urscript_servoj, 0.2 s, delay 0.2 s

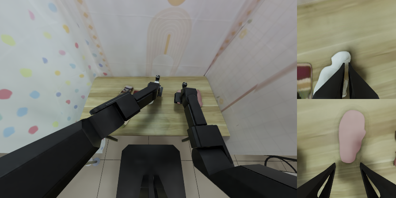R joints -13 1 4 -76 -2 -12 77, 543 -201 31, 21 -3 -98, -15 -99 0, 61. L joints 37 3 -60 49 43 29 -48, 625 -29 22, 38 -12 -92, -25 -97 2, 9. Torso joints 20. Base. Camera 220 23 629, 50 0 -87, 1 -100 0
servoj([-0.2243, 0.0152, 0.0735, -1.3320, -0.0338, -0.2158, 1.3456]) # right
rq_move(100) # right
servoj([0.6534, 0.0446, -1.0543, 0.8513, 0.7477, 0.5044, -0.8295]) # left
rq_move(233) # left
set_torso([0.020])
set_base([0.000, 0.000, 0.0000])

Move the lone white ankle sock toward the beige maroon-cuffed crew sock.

servoj([-0.1599, 0.0539, 0.0708, -1.5355, -0.0470, -0.1994, 1.3698]) # right
rq_move(97) # right
servoj([0.6626, -0.0001, -1.0475, 0.8415, 0.7621, 0.4686, -0.8325]) # left
rq_move(249) # left
set_base([0.000, 0.000, -0.0002])
